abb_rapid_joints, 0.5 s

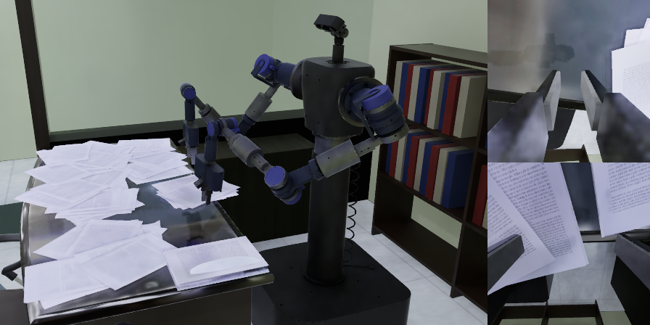R joints 119 -69 -67 -106 12 139 -3, 418 -474 99, 1 0 -100, -3 -100 0, 90. L joints 30 100 -32 -66 -46 94 -91, 466 -50 73, 6 -17 -98, 27 -95 18, 20. Camera 934 1678 881, -32 -88 -34, -94 34 0
T_ROB_R: MoveAbsJ [118.7,-69.2,-67.0,-105.5,12.2,139.4,-3.3], vmax, fine, tool0;
T_ROB_R: g_MoveTo 89.5;
T_ROB_L: MoveAbsJ [29.5,99.8,-32.1,-65.6,-45.8,94.2,-91.5], vmax, fine, tool0;
T_ROB_L: g_MoveTo 19.8;

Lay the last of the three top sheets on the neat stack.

T_ROB_R: MoveAbsJ [118.4,-69.4,-67.0,-105.9,12.2,139.4,-3.2], vmax, fine, tool0;
T_ROB_L: MoveAbsJ [24.7,108.5,-15.1,-58.3,-53.2,82.1,-112.8], vmax, fine, tool0;
T_ROB_L: g_MoveTo 19.5;
